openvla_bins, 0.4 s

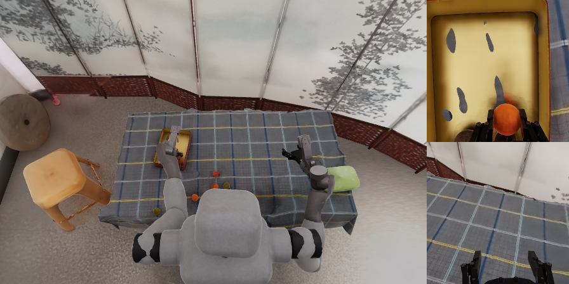R 381 34 1276, -18 -43 89, 97 -25 8, 70. L -211 75 1509, 6 15 99, 99 13 -8, 36. Camera 1397, -1 -48 -88

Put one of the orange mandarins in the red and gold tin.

128 128 128 128 128 128 255 128 132 134 128 128 128 185
